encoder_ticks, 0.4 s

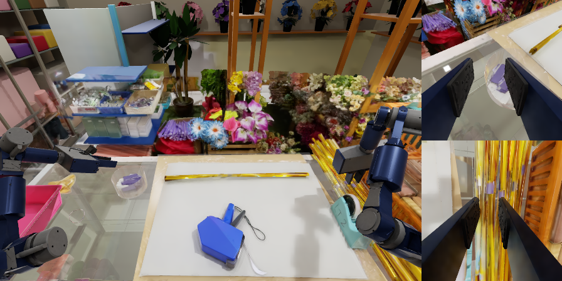R joints -44 90 120 -78 -30 101 -38, 629 -504 109, 18 -23 -96, 3 -97 24, 23. L joints -130 -86 69 -77 -31 88 47, 706 415 130, 59 -48 -65, -58 -81 8, 36. Torso joints 646. Base. Camera 111 1 659, 81 2 -58, 1 -100 -2
1545,3074,3416,1165,1710,3196,1613,23,566,1067,2834,1167,1694,3055,2586,36,646,0,0,2048

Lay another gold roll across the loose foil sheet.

1539,3068,3421,1189,1718,3169,1619,23,566,1067,2834,1167,1694,3055,2586,36,646,0,0,2048
